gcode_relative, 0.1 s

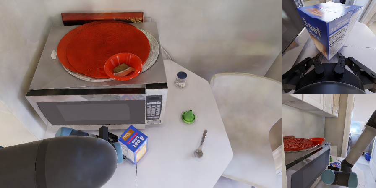R 485 147 23, 22 -71 -67, -95 -30 1, 56. Camera 129 -9 912, 61 11 -78, 18 -98 -1

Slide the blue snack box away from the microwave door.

G91 G1 X-0.9 Y-5.8 Z0.5
